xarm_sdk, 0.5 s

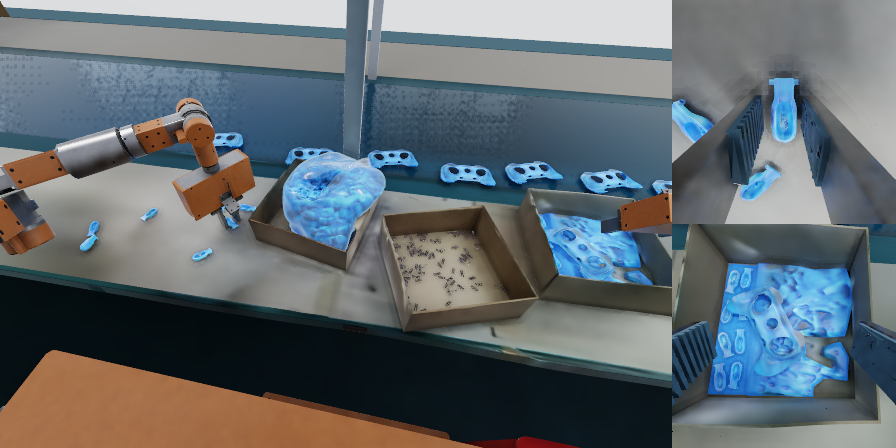R 550 -461 156, 54 1 -84, 7 -100 4, 88. L 532 373 18, 0 0 -100, -84 54 0, 25. Base. Head 11 49. Camera 59 13 606, 65 13 -75, 20 -98 0
right.set_servo_cartesian([549.8, -461.1, 156.3, 177.6, -32.5, 5.5])
right.set_gripper_position(850)
left.set_servo_cartesian([532.5, 373.1, 18.1, -179.8, 0.1, -122.9])
left.set_gripper_position(240)
base.move(0.0, 0.0, 0.0)
head.move(11.4, 48.5)

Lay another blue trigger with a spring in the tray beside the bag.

right.set_servo_cartesian([549.9, -461.3, 156.4, 177.6, -32.5, 5.4])
right.set_gripper_position(849)
left.set_servo_cartesian([530.8, 374.1, 13.4, -180.2, 0.1, -122.8])
left.set_gripper_position(188)
head.move(11.3, 48.4)
